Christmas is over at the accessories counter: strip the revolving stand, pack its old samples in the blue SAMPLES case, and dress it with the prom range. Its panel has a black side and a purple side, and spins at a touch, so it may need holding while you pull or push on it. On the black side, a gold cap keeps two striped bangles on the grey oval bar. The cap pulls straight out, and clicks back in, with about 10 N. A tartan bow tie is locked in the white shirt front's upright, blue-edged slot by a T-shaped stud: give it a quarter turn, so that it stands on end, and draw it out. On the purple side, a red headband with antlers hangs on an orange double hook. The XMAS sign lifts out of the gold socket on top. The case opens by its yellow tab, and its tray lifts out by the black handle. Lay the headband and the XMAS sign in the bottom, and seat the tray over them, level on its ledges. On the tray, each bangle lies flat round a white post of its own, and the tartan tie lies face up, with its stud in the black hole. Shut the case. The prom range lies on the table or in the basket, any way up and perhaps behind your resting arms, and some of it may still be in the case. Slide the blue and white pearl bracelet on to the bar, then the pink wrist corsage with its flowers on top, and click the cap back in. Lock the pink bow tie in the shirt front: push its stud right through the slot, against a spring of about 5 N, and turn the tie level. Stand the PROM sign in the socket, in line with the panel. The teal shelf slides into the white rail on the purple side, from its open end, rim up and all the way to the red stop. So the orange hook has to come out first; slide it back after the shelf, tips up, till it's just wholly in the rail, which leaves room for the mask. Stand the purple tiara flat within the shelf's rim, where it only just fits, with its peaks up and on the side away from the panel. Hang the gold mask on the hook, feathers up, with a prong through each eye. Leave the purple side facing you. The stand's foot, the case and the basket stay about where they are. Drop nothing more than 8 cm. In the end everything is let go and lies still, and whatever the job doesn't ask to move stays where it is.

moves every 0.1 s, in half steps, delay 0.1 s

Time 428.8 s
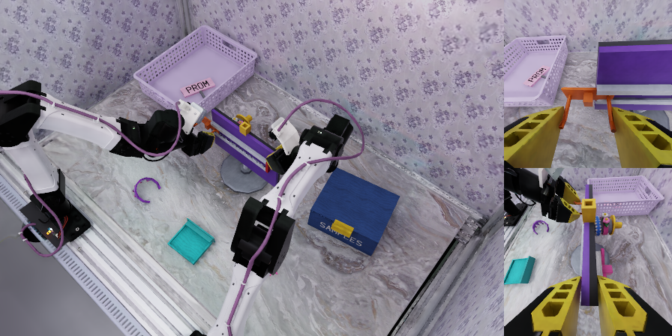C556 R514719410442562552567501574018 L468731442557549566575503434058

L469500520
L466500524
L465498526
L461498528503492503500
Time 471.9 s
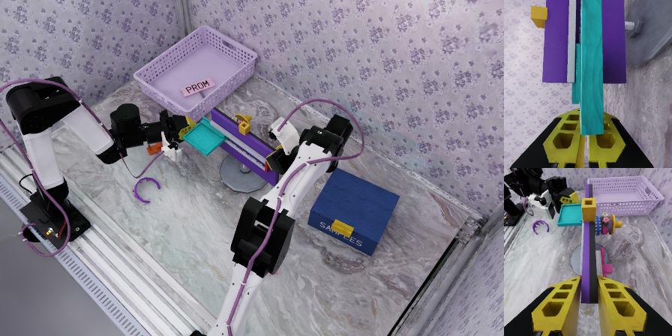C556 R514719410442562552567501574018 L463732445594512532491599490000

L540502482496492501500
L543502484496490501500
L545504483496490501500
L545506483494490502500
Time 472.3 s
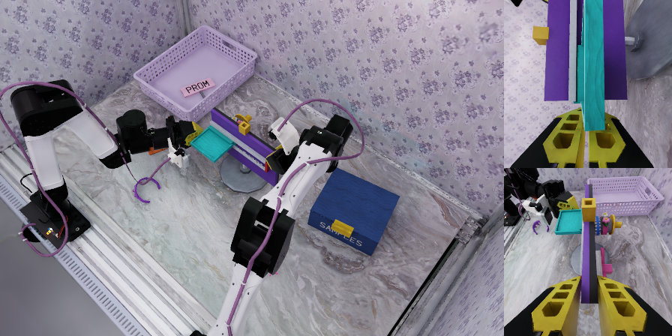C556 R514719410442562552567501574018 L468731440594511532491599492000

L544508481493490503500
L542508482493490503500
L544512481491490504500
L542514482491490504500
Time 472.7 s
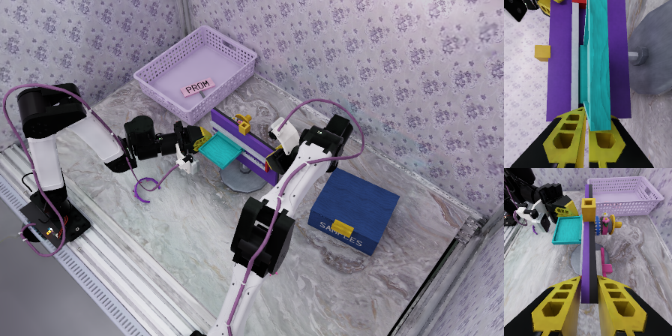C556 R514719410442562552567501574018 L474730435594510532492599494000

L543516479491490504500
L543516477491490505500
L545516477491492505500
L542514475491492505500
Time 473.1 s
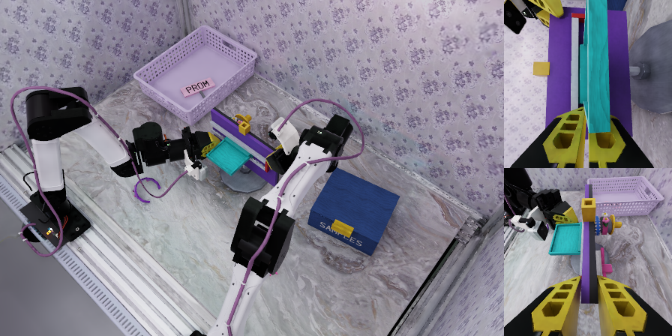C556 R514719410442562552567501574018 L480730430594510532492599494000

L539514479491492505500
L535516480491492505500
L531516486491492504500
L527516487491492505500
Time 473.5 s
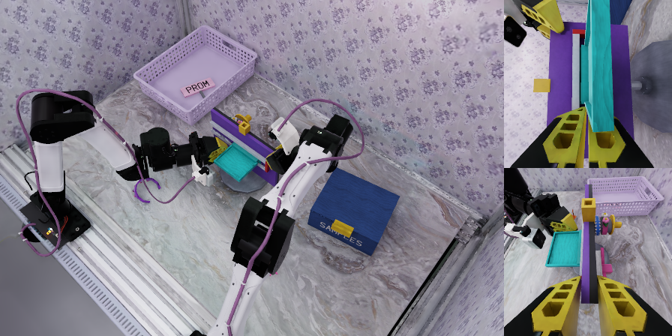C556 R514719410442562552567501574018 L485730426595509531492600494000

L527514487491494505500
L528512485491496504500
L524514489491496504500
L515516494491494505500
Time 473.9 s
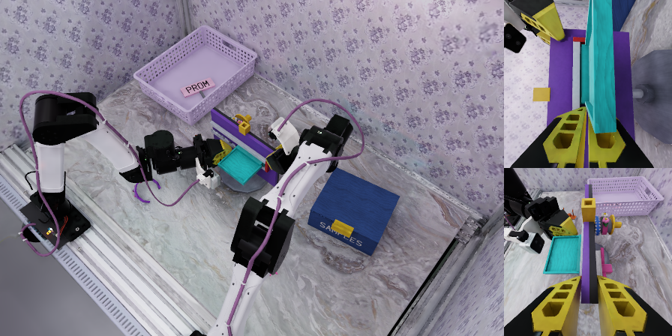C556 R514719410442562552567501574018 L488730424595509531492600494000

L512516498491494505500
L512516498491494505500
L512514498491494505500
L512514498491494505500
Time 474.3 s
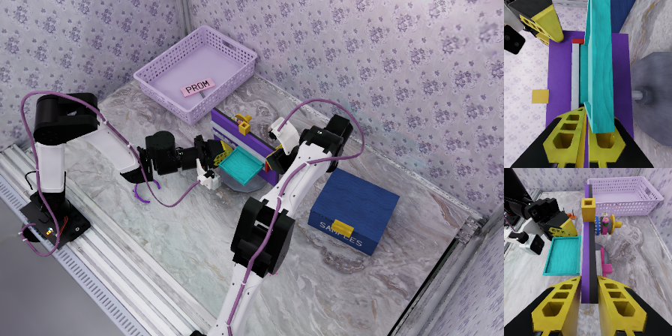C556 R514719410442562552567501574018 L488730423594510531492599493000

L508514499493494505500
L504512500495496504500
L504508499
L503504497
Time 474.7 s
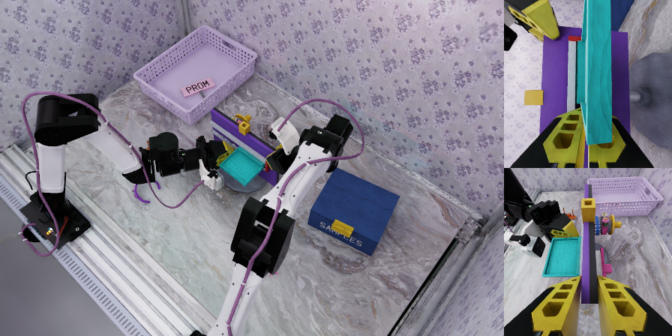C556 R514719411442562552567501574018 L489732424593512534491599490000

L502502495
hold
hold
hold
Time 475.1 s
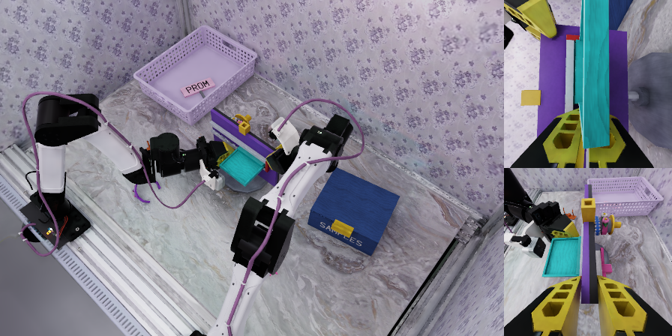C556 R514719411442562552567501574018 L490732424593513535490599489000

L465530492486502509500
L429558487474500521500
L391568495445490530540
L374544505425478527540
L391502522408460516540
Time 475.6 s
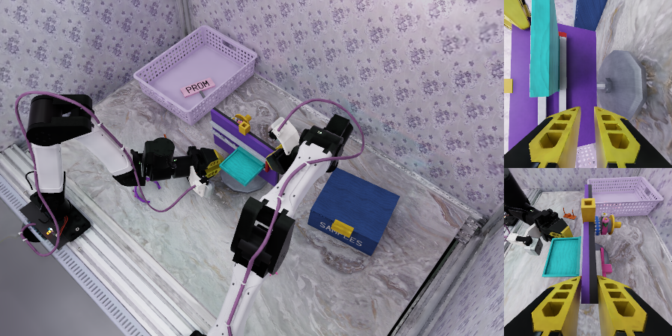C556 R514719411442562552567501574018 L480742421589530533478594474027

L401498533398448513540
L405516536393440517536
L410524534389436519516
L416518532392430515500
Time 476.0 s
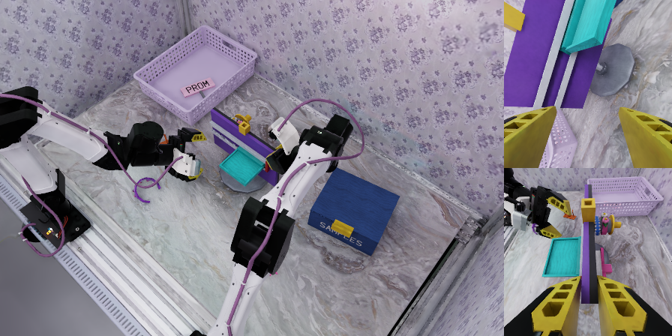C556 R514719411442562552567501574018 L467738426580549535486571431081

L416512528394424515500
L417510523398420513500
L416506521401416514500
L416504521404412513500
